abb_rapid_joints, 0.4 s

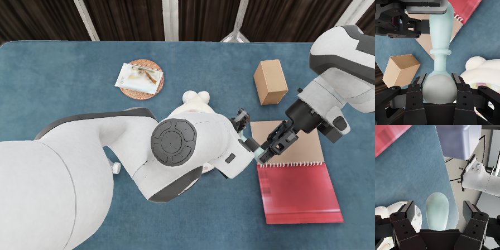R joints -22 23 12 -116 27 89 58, 415 -195 164, -58 61 -54, -53 23 82, 66. L joints 8 14 -41 -142 21 186 40, 468 -126 174, 37 -43 -82, -59 58 -57, 34. Camera 228 -3 815, 37 0 -93, 4 -100 2
T_ROB_R: MoveAbsJ [-21.6,22.8,12.2,-116.0,26.6,89.3,58.5], vmax, fine, tool0;
T_ROB_R: g_MoveTo 65.6;
T_ROB_L: MoveAbsJ [7.8,14.0,-41.1,-141.9,20.9,185.8,39.6], vmax, fine, tool0;
T_ROB_L: g_MoveTo 33.6;

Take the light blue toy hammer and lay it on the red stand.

T_ROB_R: MoveAbsJ [-21.6,22.8,12.2,-116.0,26.6,89.4,58.4], vmax, fine, tool0;
T_ROB_R: g_MoveTo 22.8;
T_ROB_L: g_MoveTo 0.0;
